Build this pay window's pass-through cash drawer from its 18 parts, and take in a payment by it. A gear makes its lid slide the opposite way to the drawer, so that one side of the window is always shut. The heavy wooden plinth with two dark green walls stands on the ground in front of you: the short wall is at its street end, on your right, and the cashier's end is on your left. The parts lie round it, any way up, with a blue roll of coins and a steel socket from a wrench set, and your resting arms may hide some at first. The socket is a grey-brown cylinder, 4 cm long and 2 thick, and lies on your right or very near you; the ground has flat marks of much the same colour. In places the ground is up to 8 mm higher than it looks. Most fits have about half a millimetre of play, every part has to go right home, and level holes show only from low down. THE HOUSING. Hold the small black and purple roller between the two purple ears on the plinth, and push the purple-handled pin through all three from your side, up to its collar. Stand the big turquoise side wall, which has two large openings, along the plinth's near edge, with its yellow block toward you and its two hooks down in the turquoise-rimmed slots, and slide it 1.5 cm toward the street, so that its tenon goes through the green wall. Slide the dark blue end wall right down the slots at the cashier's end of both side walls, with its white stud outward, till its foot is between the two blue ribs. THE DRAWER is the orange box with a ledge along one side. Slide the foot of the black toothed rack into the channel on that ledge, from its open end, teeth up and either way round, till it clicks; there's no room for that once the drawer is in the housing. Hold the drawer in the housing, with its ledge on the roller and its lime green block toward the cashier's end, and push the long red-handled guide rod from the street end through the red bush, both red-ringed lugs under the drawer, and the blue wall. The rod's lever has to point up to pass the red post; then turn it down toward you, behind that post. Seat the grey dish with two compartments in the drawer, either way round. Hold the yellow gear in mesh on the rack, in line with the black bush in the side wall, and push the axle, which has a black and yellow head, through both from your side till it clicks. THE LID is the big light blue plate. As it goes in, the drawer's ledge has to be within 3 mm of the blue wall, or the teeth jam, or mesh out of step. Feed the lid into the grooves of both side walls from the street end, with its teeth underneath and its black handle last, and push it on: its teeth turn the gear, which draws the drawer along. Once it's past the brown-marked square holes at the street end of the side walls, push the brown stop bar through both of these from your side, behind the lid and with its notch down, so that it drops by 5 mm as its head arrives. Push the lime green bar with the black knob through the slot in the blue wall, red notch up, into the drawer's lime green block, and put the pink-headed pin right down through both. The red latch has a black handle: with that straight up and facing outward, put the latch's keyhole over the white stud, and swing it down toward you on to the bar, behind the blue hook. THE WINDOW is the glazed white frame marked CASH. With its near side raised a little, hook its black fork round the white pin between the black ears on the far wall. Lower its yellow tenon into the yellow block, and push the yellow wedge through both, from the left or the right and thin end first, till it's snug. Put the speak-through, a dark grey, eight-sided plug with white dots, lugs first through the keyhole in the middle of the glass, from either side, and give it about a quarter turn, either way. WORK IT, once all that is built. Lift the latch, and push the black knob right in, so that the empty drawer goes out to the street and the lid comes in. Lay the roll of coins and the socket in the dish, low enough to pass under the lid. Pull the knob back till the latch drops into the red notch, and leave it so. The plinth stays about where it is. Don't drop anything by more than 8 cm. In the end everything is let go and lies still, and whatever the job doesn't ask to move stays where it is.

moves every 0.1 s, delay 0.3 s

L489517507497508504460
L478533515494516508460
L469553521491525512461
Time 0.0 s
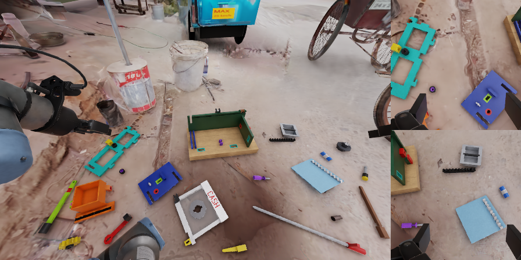C549 R637581315505586550600498493087 L414586327505589546600499491088

L468559521491528512477
L469566519490530512492
L470567517490531511500
L474570513490532510500
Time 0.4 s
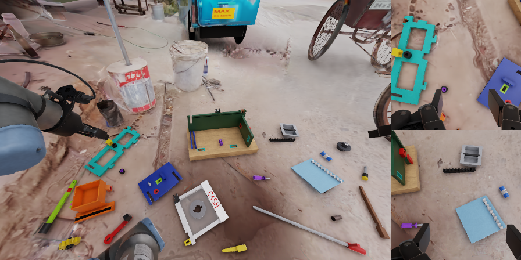C549 R637581315505586550600498493087 L405599333504592538595508470051

L477571510489533509500
L481572506489533508500
L483573503489534508500
L486574498489535506500
